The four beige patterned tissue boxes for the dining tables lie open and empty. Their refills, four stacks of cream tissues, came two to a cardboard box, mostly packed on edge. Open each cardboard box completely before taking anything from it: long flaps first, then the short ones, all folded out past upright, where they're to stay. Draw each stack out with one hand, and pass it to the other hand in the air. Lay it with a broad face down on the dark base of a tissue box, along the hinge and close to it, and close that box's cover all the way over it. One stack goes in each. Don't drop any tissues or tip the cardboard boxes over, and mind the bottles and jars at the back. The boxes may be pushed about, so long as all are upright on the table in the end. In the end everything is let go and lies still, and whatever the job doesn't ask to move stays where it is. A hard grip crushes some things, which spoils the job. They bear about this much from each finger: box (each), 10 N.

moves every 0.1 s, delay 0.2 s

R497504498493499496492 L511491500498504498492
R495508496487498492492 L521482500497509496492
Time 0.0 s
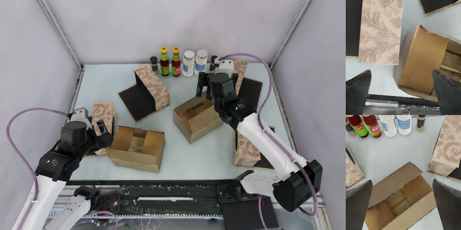C560 R535670387499537593600506499086 L424691337499565576596481518085

R492510495481498489484 L532474500496513494484
R491508493479497488484 L537465502497514493484
R491510489478497487484 L541467501497514492484
R494513486476497487484 L542471499496513492484
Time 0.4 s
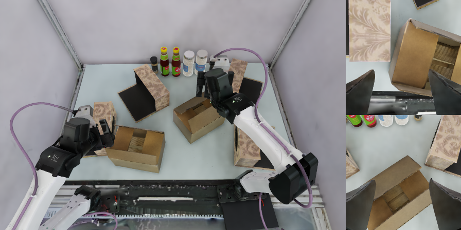C560 R533672387502550586600497500067 L431687337509569572597479508066

R495515484476497486484 L543478499495513492484
R496515484476497486484 L542481499495512492484
R498511485482498490484 L530485499497509493484
R499509485484498491484 L527488499498507493484
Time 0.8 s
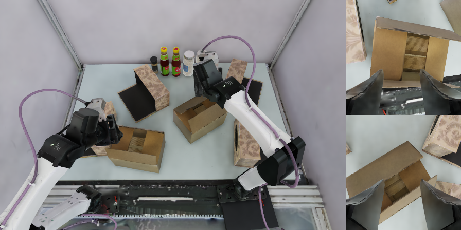C560 R530676386506567574599485505046 L444682337523572565596474495045

R500506486486499492484 L524489499499506493484
R498503489487499493484 L525488501500506493484
R497503490489499494484 L525487503500506494484
R499503490492499495485 L518486505501504494485
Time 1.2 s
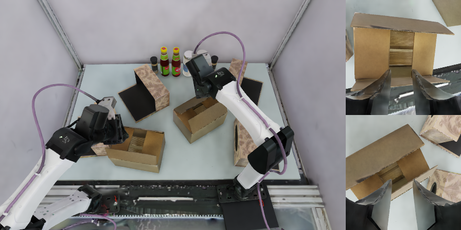C560 R529679384511577563597478510023 L451683336530575559595471490022

R499503490489499494488 L512484506503502494488
R497502491488499493491 L508483506504501495491
R495502492487499492494 L507483506505501495495
R496507489485498491500 L506483506505500496500
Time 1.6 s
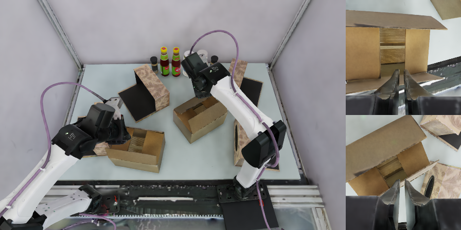C560 R528680383515582556596474513000 L454684336532577555594469487000

R498507485484498490500 L506483507505500496500
R499505486484498490500 L505484506505500496500
R501503486487499492500 L504490505503500497500
R503501487491499494500 L502496502
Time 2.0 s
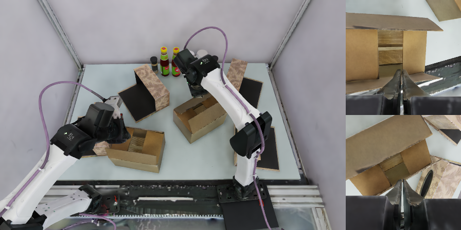C560 R525682383520587545593469519000 L455681337534574558594467486000

R505499487494500496500
R504496490497500498500
R502495494
R501496495
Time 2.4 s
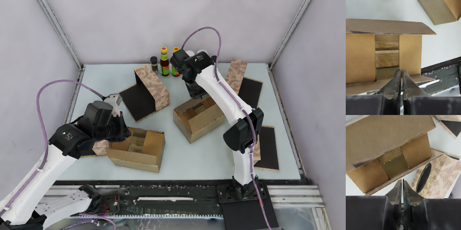C560 R526684381524589539592466522000 L456679337536573558593466486000

R500496496
R500498497
hold
hold
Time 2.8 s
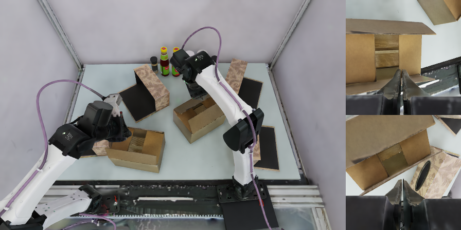C560 R526683379524589538591466523000 L456679337536573558593466486000

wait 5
R501512507 L501514503
R502523513 L502527506
R503534516 L503540510
R504537517 L503549511
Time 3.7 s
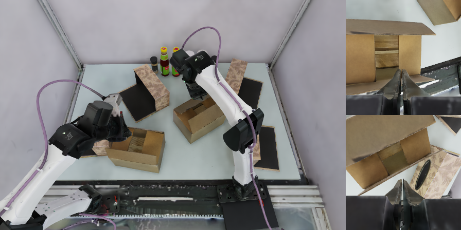C560 R526685380524589538591466523000 L456680338536572559593466485000

R505536514503500501500 L503545517
R505534509504499502500 L503541523
R505522503505499503500 L502531524
R505508501506499504500 L501523522503500500500
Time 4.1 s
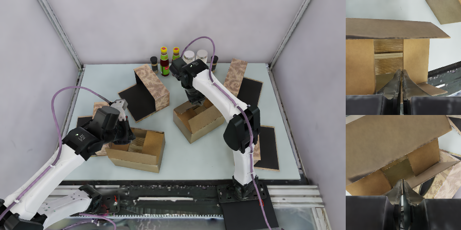C560 R527700381528590533590464523000 L458694341536574557593466487000

R507494498507499504500 L501511521503501500500
R511489493506499504500 L500506522
R517487483504499502500 L501505528501502501500
R521485476503499502500 L502501535500503501500
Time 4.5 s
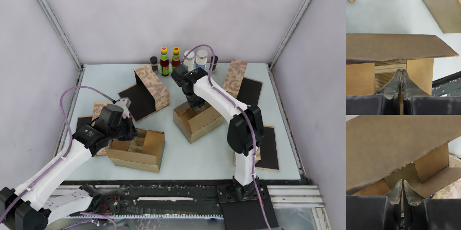C560 R528703379526590536591465522000 L459699347536573558593465487000

R524488471505496503500 L505496542499510500500
R525491469507493505500 L506495544496515499500
R525498469510489508500 L505504541494520499500
R521501473513486511500 L505513533491523499500
